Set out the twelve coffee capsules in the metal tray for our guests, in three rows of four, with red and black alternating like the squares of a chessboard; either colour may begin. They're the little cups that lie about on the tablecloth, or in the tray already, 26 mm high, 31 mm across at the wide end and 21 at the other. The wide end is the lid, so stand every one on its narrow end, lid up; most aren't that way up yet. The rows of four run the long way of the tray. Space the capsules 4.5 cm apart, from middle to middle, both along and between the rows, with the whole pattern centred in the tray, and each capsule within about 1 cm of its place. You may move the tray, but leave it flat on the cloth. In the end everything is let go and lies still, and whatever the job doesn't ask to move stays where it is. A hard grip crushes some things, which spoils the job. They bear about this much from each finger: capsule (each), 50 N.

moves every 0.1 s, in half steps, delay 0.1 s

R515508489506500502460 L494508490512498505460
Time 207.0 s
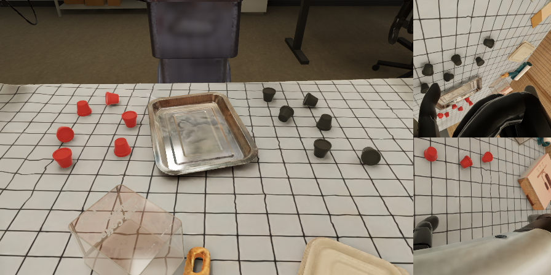C538 R393547380541576449496446416106e372481459 L598549387449568448522452415103e609480466

R529518477510500506460 L487514479522496511460
R552530460516498509466 L478522463533490515469
R564540451522500509482 L472532453543486518485
R581546441528500509494 L464536444543480518500
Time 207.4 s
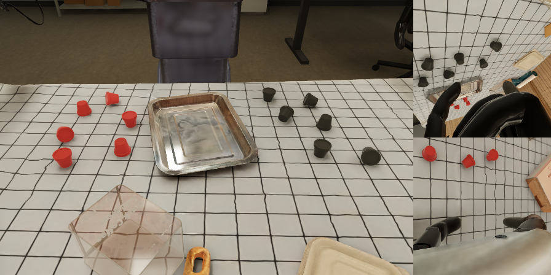C538 R400552374535583456500453412050e373481453 L595554382445573458531471409049e609473459

R587552438530500511500 L463540440541476514500
R591556436530498511500 L457544440533470513500
R591560438530498509500 L457544440528466511500
R593562438530500509500 L453550442520460509500
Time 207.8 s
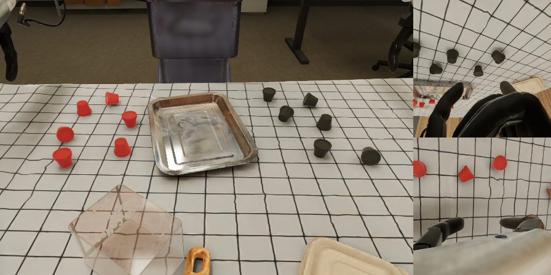C538 R413562363526592472503470405046e378482439 L590561372446578468546496412046e605467443

R593564436530500511500 L457548438512456505500
R587560442526500509500 L455554442504454502500
R578556449524500509500 L457554442496450500500
R560542465518500507500 L458554452490452502500
